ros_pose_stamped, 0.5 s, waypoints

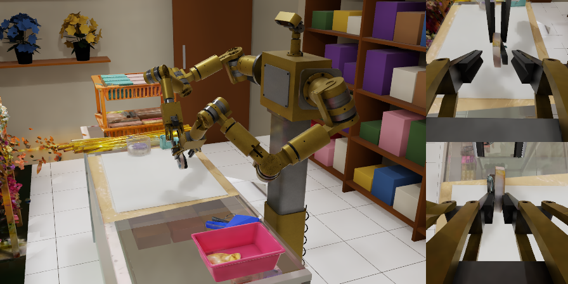R 477 -23 180, -1 52 -86, 100 0 0, 12. L 479 51 198, 0 -77 -64, -100 0 0, 48. Camera 945 1675 872, -33 -88 -34, -94 35 0
right_pose: {position: {x: 0.4774, y: -0.0231, z: 0.1801}, orientation: {x: -0.680, y: -0.682, z: -0.189, w: 0.192}}
right_gripper: {position: 0.0124}
left_pose: {position: {x: 0.4790, y: 0.0512, z: 0.1977}, orientation: {x: 0.640, y: -0.641, z: 0.298, w: 0.301}}
left_gripper: {position: 0.0483}

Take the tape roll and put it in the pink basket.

right_pose: {position: {x: 0.4775, y: -0.0234, z: 0.1801}, orientation: {x: -0.680, y: -0.682, z: -0.189, w: 0.192}}
right_gripper: {position: 0.0000}
left_pose: {position: {x: 0.4768, y: 0.0276, z: 0.1768}, orientation: {x: 0.640, y: -0.641, z: 0.299, w: 0.300}}
left_gripper: {position: 0.0000}
